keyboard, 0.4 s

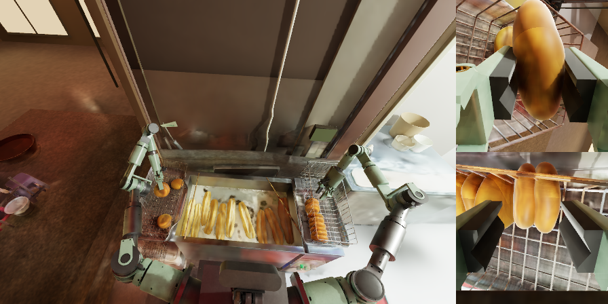R 589 989 523, -29 90 -32, -1 33 94, 42. L -368 937 538, 23 71 -67, 24 -71 -67, 26. Camera 1357, 2 75 66, 100 -2 0

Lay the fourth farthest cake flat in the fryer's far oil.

R> a3 f17 w5 k3 L> d1 f22 x5
